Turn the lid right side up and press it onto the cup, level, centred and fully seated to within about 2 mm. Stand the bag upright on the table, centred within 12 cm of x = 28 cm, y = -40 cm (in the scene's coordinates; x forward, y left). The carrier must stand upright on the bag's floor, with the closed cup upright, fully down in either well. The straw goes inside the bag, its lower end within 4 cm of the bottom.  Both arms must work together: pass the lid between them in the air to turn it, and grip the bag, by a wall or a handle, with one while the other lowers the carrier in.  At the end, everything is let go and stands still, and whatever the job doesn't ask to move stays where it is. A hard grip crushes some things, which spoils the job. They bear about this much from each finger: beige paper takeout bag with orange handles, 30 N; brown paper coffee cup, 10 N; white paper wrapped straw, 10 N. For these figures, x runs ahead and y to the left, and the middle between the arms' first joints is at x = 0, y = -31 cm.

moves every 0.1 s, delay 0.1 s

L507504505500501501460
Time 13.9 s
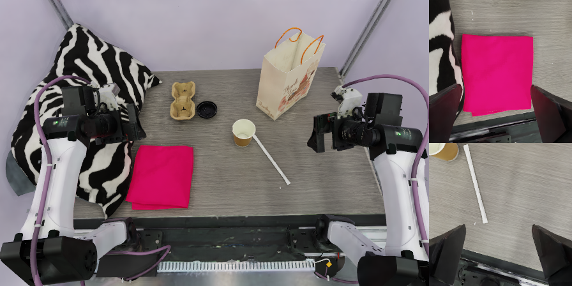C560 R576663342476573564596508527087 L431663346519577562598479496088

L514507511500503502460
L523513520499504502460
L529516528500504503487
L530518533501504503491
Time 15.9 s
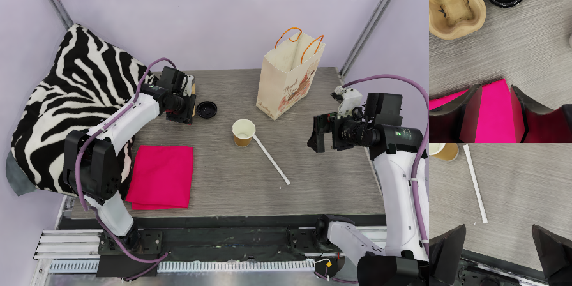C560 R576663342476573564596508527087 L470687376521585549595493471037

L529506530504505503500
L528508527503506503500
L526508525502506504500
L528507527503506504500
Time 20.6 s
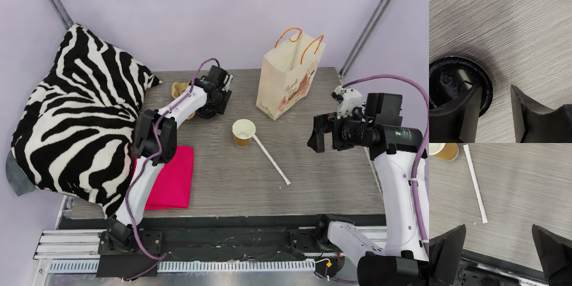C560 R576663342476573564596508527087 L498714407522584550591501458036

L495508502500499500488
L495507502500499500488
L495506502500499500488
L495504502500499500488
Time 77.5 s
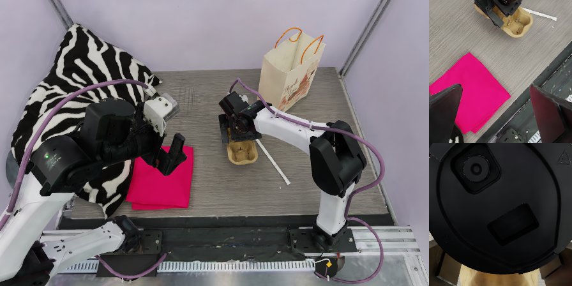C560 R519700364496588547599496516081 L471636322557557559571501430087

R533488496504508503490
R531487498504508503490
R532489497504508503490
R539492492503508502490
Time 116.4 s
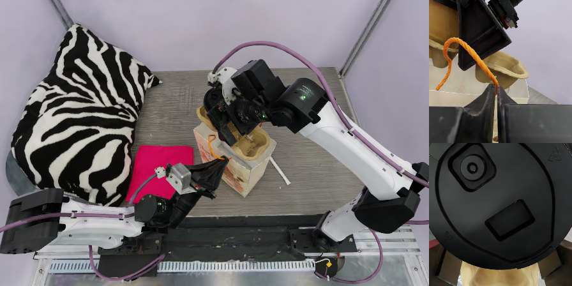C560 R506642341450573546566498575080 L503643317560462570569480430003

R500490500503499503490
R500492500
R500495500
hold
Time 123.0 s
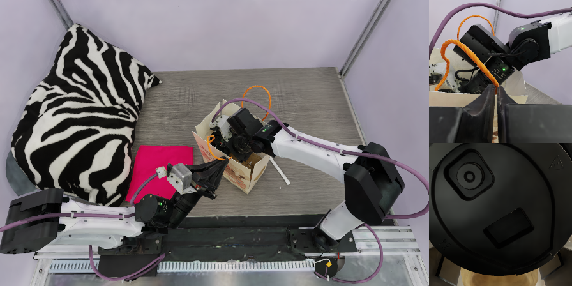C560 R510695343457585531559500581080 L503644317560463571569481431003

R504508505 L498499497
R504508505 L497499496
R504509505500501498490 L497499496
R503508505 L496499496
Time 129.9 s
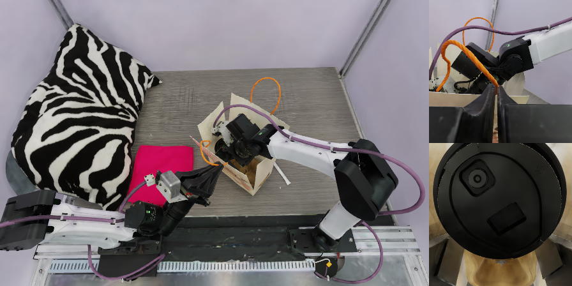C560 R514702342466589530562498578082 L500641311559459569567478429003

R497498502 L501508501500499504500
R497498502 L501508501500499503500
R497499501 L501507501500499503500
R498500500 L500506501
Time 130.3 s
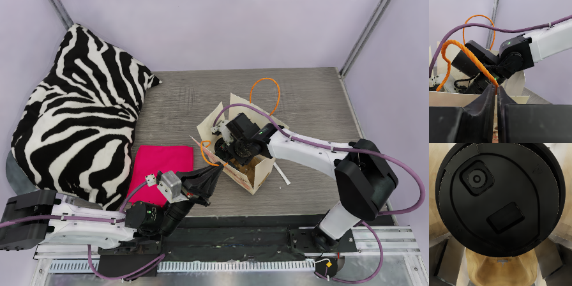C560 R513702343465589531563498578082 L500642312560460569567479429003

R498500500 L499504500
L499502500
L499502500
R499501498
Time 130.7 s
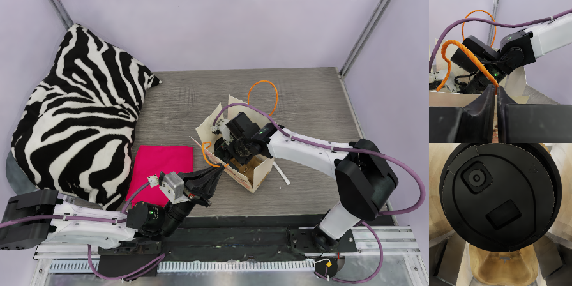C560 R513701343464588531563498578083 L500644312560461570568480430003

R500501498
R500501498
hold
hold
R501501499500499500494
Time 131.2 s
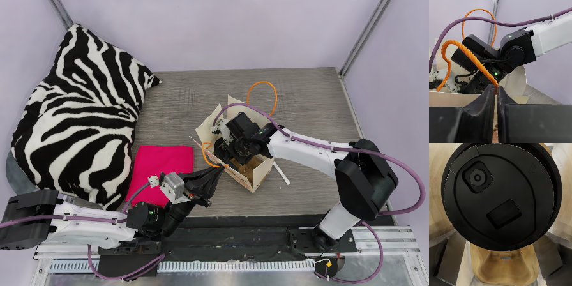C560 R513701343464588531563498578083 L500644312561461570568480430003

R501501499500499500494
R501501499500499499489
R502502500500500498489 L499493499500501497500
R503502501501500498490 L499491499500501496500
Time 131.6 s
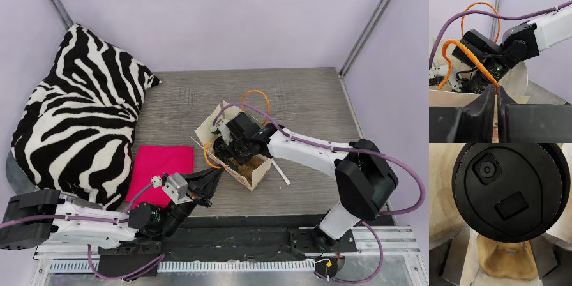C560 R512701343462588530562500578073 L500646312561464571570482431003

R504502501 L499492499500501496500
R504502501 L499492499500502496500
R504502501 L499492499500502497500
R504502501 L500492499500502497500
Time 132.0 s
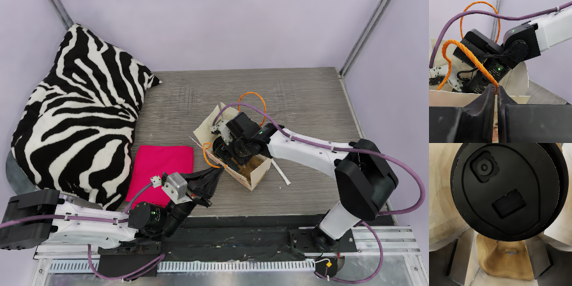C560 R512701343462588530562500578066 L500646312561464571570482431003

R503502501 L500493498500502496500
R503502500 L502494498500502497500
R503502500 L502495498500502497500
R502502500 L502495498500502497500
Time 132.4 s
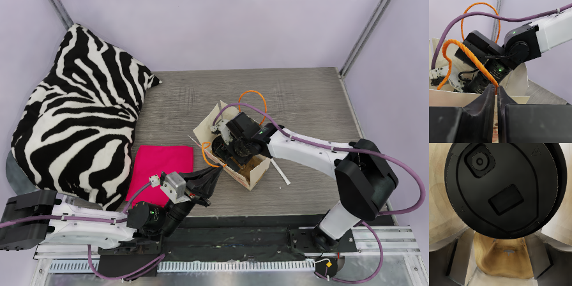C560 R512701343463588531562499578066 L500646312560464571570482431003

R502502499 L502495498500502497500
R501502498 L502495498500501497500
R501501498 L501495498
R501502498 L500495499
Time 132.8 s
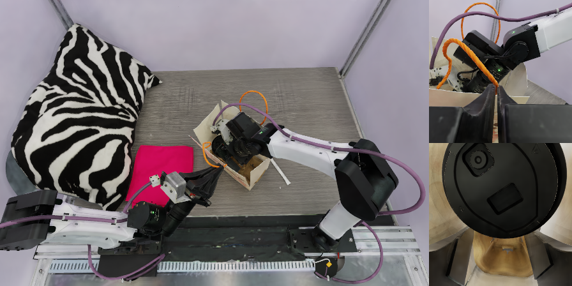C560 R512701343464588531562498578066 L500646312561464571570482431003

R501502499 L500494499
R501502499 L500495499
R501501498 L500496499
R501501498 L500497499
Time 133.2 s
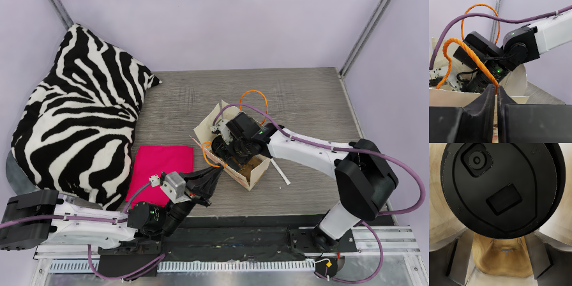C560 R512701343464588531562498578066 L500645312560463571570481431003

L500497499
L500497500
L500498500
hold
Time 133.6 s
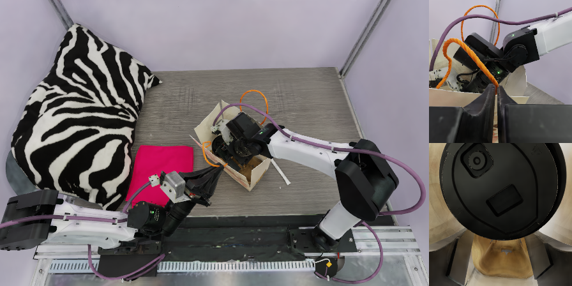C560 R513701343464588531562498578066 L500645312560462571569480431003

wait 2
R500500500499500500494 L501499502501500500504
R501499500499500500494 L503499504
R502496501499500500487 L508499508
R502494501500500501487 L512500512
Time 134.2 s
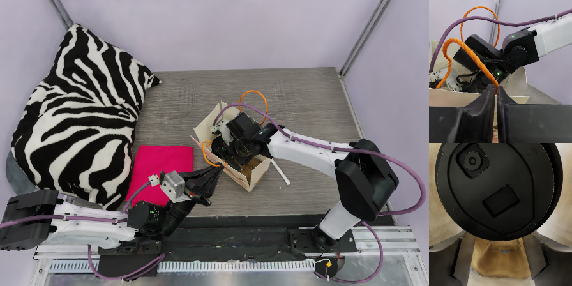C560 R513701343464588531562498578059 L500644313560462571569480431003

R502491502500500501487 L515501515
R501489504501500502487 L515503515
R501490505501500502487 L513505511
R500491506501500502487 L511505509
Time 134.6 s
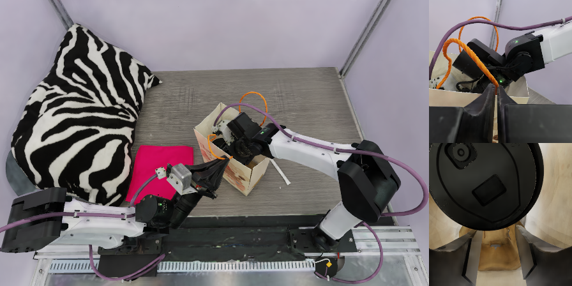C560 R514701342464588531562498578040 L504643317559461571570480431003

R500492506500500502487 L509505507
R499492505500500502490 L509506508
R498491506501500502495 L509506508
R496491506 L507507506
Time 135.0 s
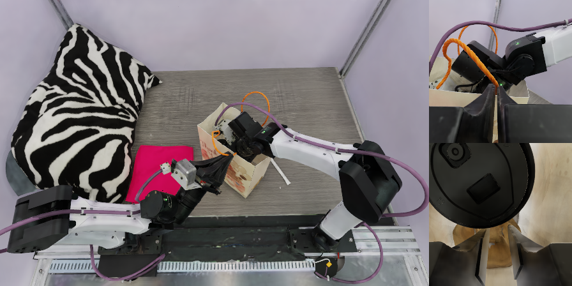C560 R515700342465589530562498578024 L506642319559460570569480430003

R496491506501500503500 L507507506
R495491506501500503500 L507508506499501503500
R495491506501500503500 L506509506499500503500
R495491506501500503500 L505509505499500503500
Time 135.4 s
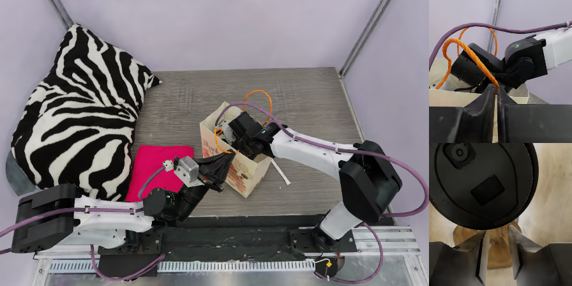C560 R515700343465589530563498578024 L508642320559459570568480430003

R496492505 L503510503498500503500
R498496503 L502509503498500503500
L502510503498500503500
L502510503498500503500
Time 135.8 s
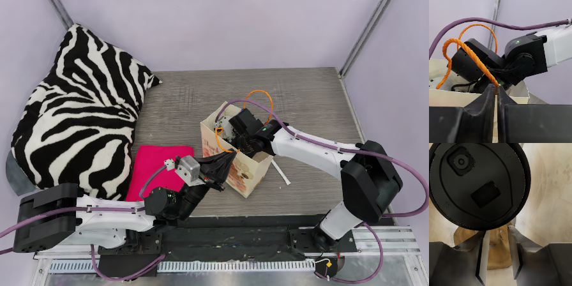C560 R514698344464588532563498578024 L508642321559459569568480430003

L502510503498500503500
L502510502499500503500
L502509501499500503500
L502508501499500503500
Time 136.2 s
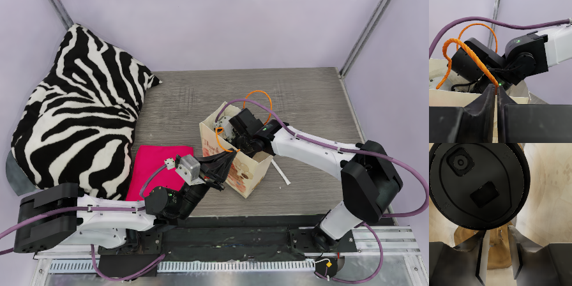C560 R514698344463588531563499578024 L508642321560460569568480430003

L501507501
L501506501
L501506500
L501506500
L500506500
L500505500
L500505500
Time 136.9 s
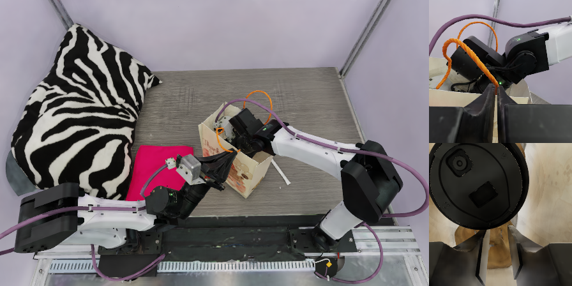C560 R514698344463588531563499578024 L509643321560460569568480430003

L500505500
L500504500
L500504500
L500503500
L500503500
L500503500
L500503500
L499503500
R498496497 L497503497
R497492495501501501500 L495503494
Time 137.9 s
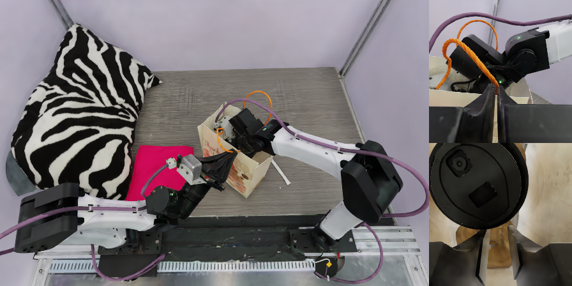C560 R514698344463588531563499578024 L509643321560461570568480430003

R495482490 L492502490
R493474484502502502500 L490500487
R493461482503503503500 L490500487
R493455481503503504500 L491500488
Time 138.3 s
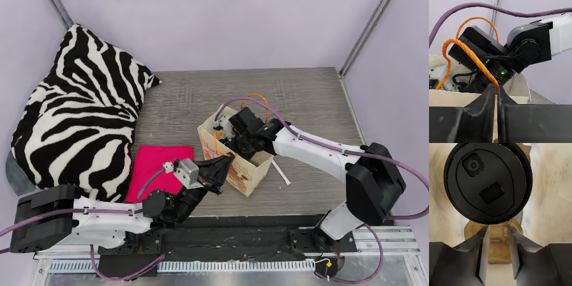C560 R513694343462587532562498578024 L507644319561461570568480430003

R497467486502504503500 L494500493
R501469490501504502500 L496500496
R504470491500503500500 L498500498
R504470492500503500500 L498500498
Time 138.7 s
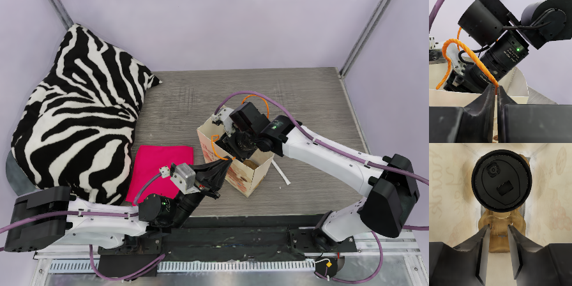C560 R511681340458583536563498577024 L505644317560462570569480430003

R503462493502502503500 L499500498
R504459492503502504500 L499500498
R504461492503502504500
R505459493504502505500
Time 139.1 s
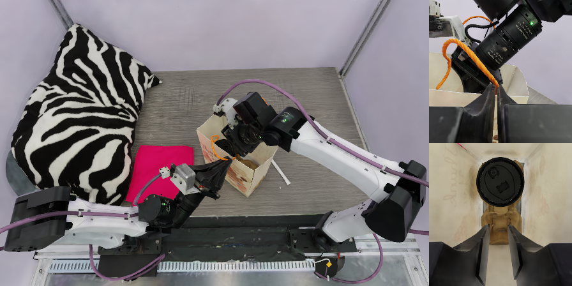C560 R511669340455580540564498577024 L505644316560462570569480430003

R507460492504502506500
R508462492504502506500
R512461490505501507500
R515461487505501508500
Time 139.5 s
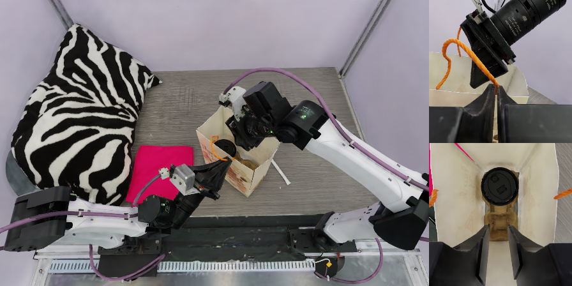C560 R513655339449574545564497577024 L505644316560461570569480430003

R516466487504501507500
R523472482504501506500 L500499500500500500530
R527480477503500505500 L500499500500500500530
R529487474502500504500 L500498500500500499524
